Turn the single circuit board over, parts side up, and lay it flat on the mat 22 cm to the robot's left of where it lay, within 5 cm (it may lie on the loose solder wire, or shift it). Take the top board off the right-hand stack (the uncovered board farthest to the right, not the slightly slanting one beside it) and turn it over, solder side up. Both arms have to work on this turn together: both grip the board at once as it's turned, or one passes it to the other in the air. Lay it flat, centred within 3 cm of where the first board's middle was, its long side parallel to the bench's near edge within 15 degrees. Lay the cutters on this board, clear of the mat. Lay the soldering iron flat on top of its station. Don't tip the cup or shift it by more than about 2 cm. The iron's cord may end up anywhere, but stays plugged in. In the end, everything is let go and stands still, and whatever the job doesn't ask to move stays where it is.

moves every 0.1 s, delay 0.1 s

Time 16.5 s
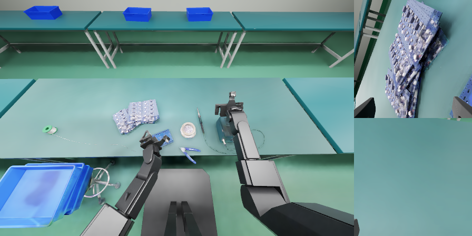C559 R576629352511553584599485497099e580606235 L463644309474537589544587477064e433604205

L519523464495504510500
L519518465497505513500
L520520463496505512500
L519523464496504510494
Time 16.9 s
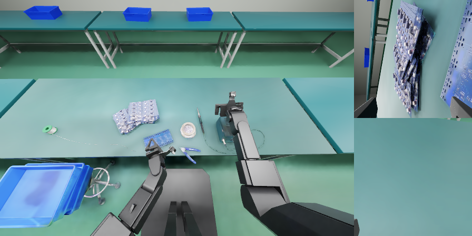C559 R576629352511553584599485497099e580606235 L469648298473533591527593475063e435603200

L516520469497503509494
L514519473496503508500
L511515480496503505500
L508515488497502504500
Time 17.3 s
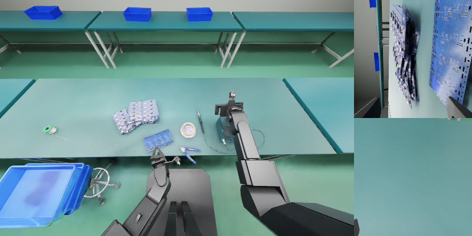C559 R576629352511553584599485497099e580606235 L473653289473531591514595472056e438603197

L506516493499502505500
L506515495498502504500
L504512500
L502506507
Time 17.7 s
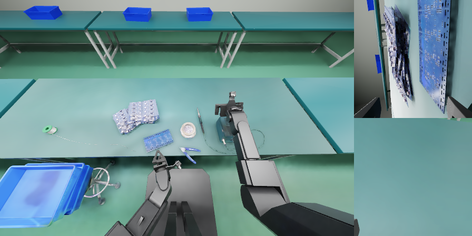C559 R576629352511553584599485497099e580606235 L474657285473531591509595470056e439603197

L501506510
L500507509
L501505506
L501505506
